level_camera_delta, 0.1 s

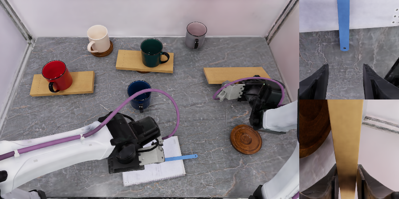R 405 665 461, 3 39 92, -1 -92 39, 17. L -106 657 143, -2 100 0, 12 0 -99, 36. Camera 718, 0 87 49, 100 1 0

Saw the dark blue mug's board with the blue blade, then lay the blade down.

R505502496507502501514 L500500500500500500501
